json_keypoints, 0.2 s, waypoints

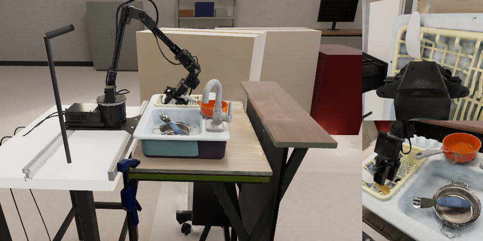R 199 80 75, -55 17 -81, 83 15 -53, 33. Camera 261 -900 421, -2 92 -39, 100 2 -1
{"arm": {"points": [265.4, 60.0, 172.9, 177.0, 76.3, 89.3, 220.8, 84.5, 61.1]}}

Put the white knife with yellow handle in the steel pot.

{"arm": {"points": [258.2, 62.1, 163.7, 169.3, 77.7, 80.4, 212.6, 86.5, 52.3]}}
